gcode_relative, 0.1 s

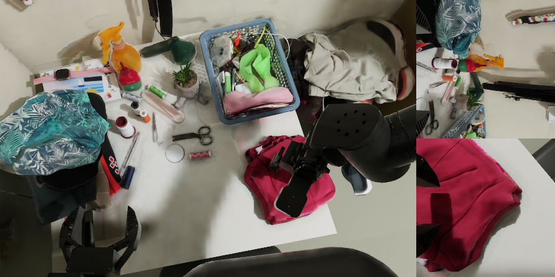R 274 -194 61, 1 0 -100, 62 78 0, 50. L 264 218 184, 95 -18 -25, -18 -98 2, 94. Camera 157 29 820, 30 -6 -95, -18 -98 0

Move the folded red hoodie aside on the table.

T1 G91 G1 X0.2 Y-0.4 Z-1.4 A0.0 B0.0 C0.0 S46.1
